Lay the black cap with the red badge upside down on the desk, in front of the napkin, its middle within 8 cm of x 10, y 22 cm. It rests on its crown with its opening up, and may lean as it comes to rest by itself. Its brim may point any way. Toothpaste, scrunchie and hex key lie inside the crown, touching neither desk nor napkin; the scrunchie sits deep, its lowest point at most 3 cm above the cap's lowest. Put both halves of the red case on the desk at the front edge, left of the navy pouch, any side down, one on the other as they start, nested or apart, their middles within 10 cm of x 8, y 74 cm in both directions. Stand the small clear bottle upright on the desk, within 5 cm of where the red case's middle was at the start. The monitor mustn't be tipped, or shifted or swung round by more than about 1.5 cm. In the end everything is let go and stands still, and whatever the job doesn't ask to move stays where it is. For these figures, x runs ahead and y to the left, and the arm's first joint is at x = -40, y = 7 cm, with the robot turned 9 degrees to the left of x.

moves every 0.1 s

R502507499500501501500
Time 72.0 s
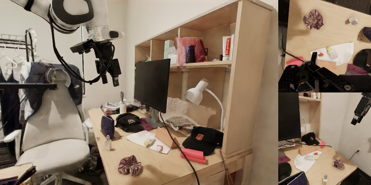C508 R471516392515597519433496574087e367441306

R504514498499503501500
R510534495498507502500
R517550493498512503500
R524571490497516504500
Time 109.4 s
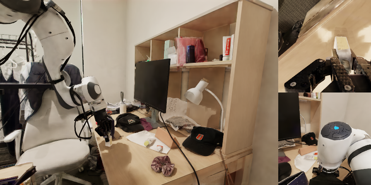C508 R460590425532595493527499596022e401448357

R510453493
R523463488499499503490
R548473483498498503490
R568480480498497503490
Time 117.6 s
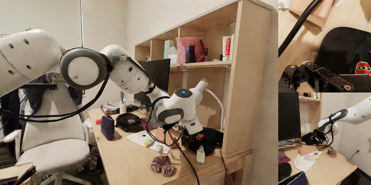C508 R571595432528584546548446570087e456497354

R502513496496495500500
R501513496496496500500
R501513496496496499500
R500511496496496499500
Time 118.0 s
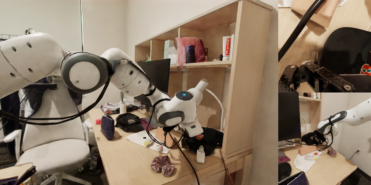C508 R571598432528585545548447570087e457499354

R501510496497496499500
R501509496497496499500
R502509496497496499500
R502509496497496499500
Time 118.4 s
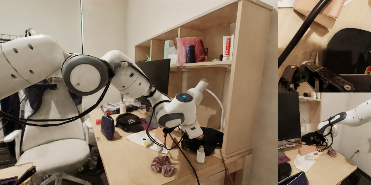C508 R571600432527585545548447570087e457501355

R502509496497496499500
R501509496497496499500
R501509496497496499500
R501509496497496498500
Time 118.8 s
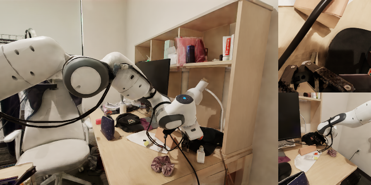C508 R571601432527585545548447570087e458502355

R500500500500500500500
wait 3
R505500500500501498500
R510500500500503496500
R515500499502507495500
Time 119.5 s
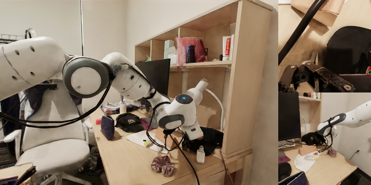C508 R572601432529584545548446569087e458502355

R518500498504510494500
R519499497505512494500
R519499497507513493500
R518498499506514494500
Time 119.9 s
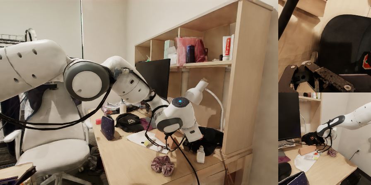C508 R578600431541579545552439559087e458505356

R517498500506515494500
R515498500505516495500
R515498499504517494500
R513497498504515493500
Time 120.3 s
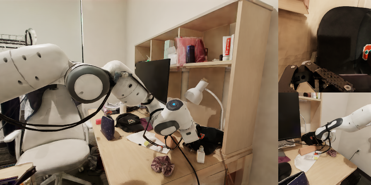C508 R582599431552574542558433547087e457507359

R510497498505513492500
R508496497506510491500
R506496495506509490500
R504494495506507490500
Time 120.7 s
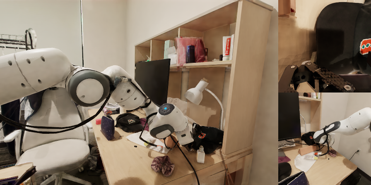C508 R584598431564566540556425535087e456511361

R503494494505505491500
R502490495504502492500
R502487495502500492500
R501482496501498492500
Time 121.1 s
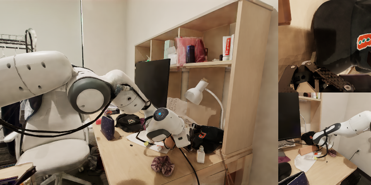C508 R585596430571558541552419527087e457513359

R501480498501497493500
R501478499501497493500
R501477500500497494500
R501476501500497494500
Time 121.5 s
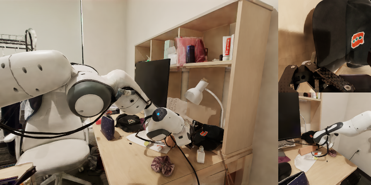C508 R587590430574552542547415523087e459512355

R501476503499496495500
R501473504499496495500
R503471503498496496500
R501471503498497496487
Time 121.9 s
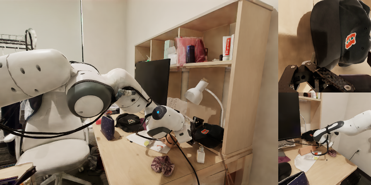C508 R588584431576548543543412521086e460511354

R499471503498497497487
R497473502498497498474
R495476500497497499484
R494478499497497499475
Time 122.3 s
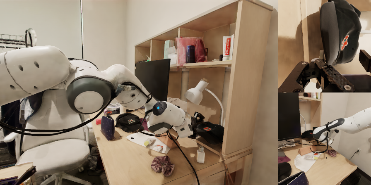C508 R590577432577546544541411520061e459509354

R494479498496497500485
R494485497496497500492
R493490496496497501500
R493495495496497502500
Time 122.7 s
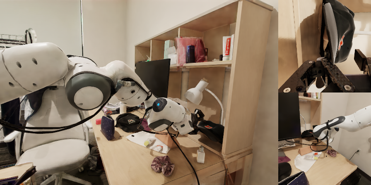C508 R590573433578545545540410520049e459506354

R493498495496497502500
R493499496496497502500
R493498496496497502500
R493499497497498502500
